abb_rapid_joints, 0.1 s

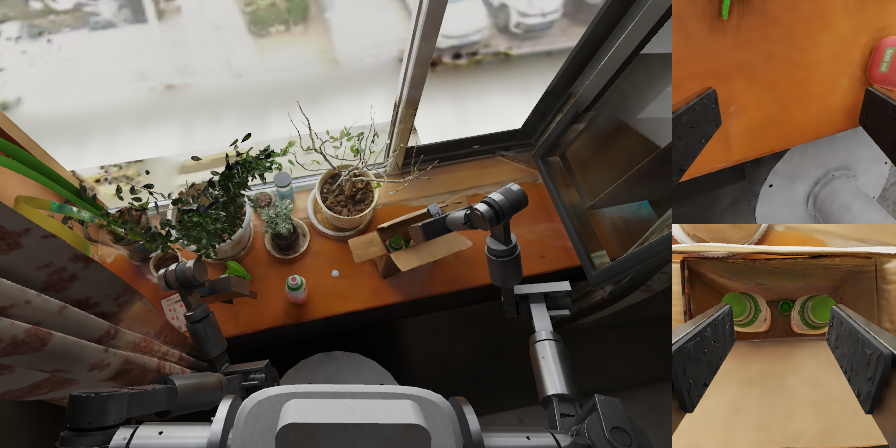R joints 153 -79 -110 -94 37 125 11, 536 -236 295, 35 14 -93, 37 -93 0, 52. L joints -99 -115 82 -122 6 123 2, 378 306 92, 10 -35 -93, 11 -92 36, 80. Camera 71 20 1309, 42 0 -91, 1 -100 1
T_ROB_R: MoveAbsJ [152.6,-78.6,-109.8,-93.6,36.5,124.7,11.0], vmax, fine, tool0;
T_ROB_R: g_MoveTo 51.9;
T_ROB_L: MoveAbsJ [-98.6,-115.5,82.0,-121.9,5.9,123.4,1.8], vmax, fine, tool0;
T_ROB_L: g_MoveTo 79.7;

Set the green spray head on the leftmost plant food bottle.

T_ROB_R: MoveAbsJ [152.2,-78.5,-110.0,-93.6,36.3,124.6,11.2], vmax, fine, tool0;
T_ROB_R: g_MoveTo 51.2;
T_ROB_L: MoveAbsJ [-98.5,-115.4,82.1,-122.0,6.2,123.3,1.6], vmax, fine, tool0;
T_ROB_L: g_MoveTo 80.0;
